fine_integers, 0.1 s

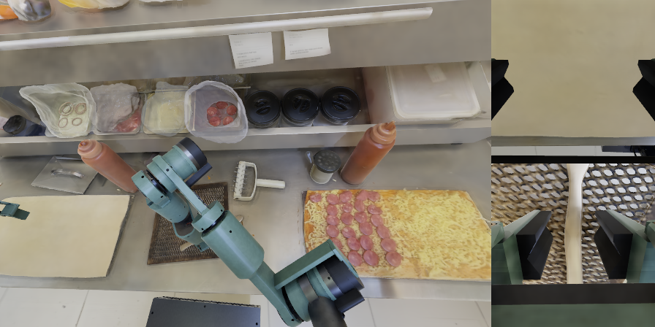R 404 -97 28, 0 0 -100, -87 -50 0, 30. L 407 457 107, 0 1 -100, 2 -100 -1, 75. Camera 290 -275 624, 52 10 -85, 7 -99 -8
40402,-9735,2846,-27207,15682,19,3023,40731,45741,10692,-31269,-285,-17,7540

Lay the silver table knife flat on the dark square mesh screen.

40398,-9734,2326,-27211,15705,33,2388,40857,45879,10844,-31264,-293,-35,7540
